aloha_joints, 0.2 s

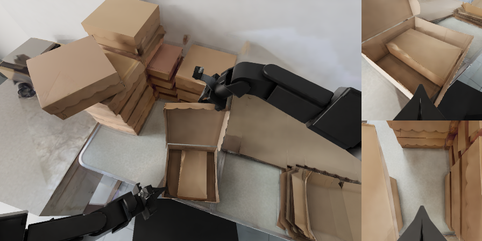R joints -44 30 62 -86 -51 27 53, 556 -46 244, 17 55 -82, 96 -28 1, 0. L joints 6 -44 -82 94 25 13 13, 293 85 83, 47 -76 -44, -85 -53 0, 0. Torso joints 20. Base. Camera 218 25 692, 50 0 -86, 0 -100 0
[0.097, -0.761, -1.430, 1.637, 0.432, 0.234, 0.227, 0.00, -0.776, 0.525, 1.077, -1.499, -0.882, 0.472, 0.925, 0.00, 0.020, 0.000, 0.000, 0.000]

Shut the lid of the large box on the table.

[0.097, -0.756, -1.430, 1.630, 0.434, 0.233, 0.234, 0.00, -0.747, 0.537, 1.071, -1.594, -0.882, 0.413, 0.948, 0.00, 0.020, 0.000, 0.000, 0.000]
